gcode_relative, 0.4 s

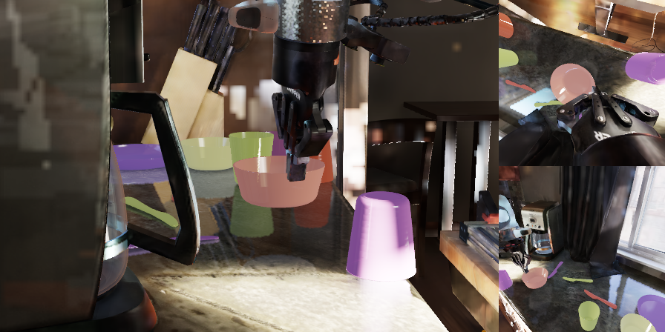R 404 122 95, 4 -25 -97, -30 92 -25, 2. Camera 479 1007 271, -2 -98 -19, -100 2 0

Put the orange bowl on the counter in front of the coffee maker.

G91 G1 X-0.4 Y1.6 Z-13.0 A-0.1 B0.0 C0.1 S0.2
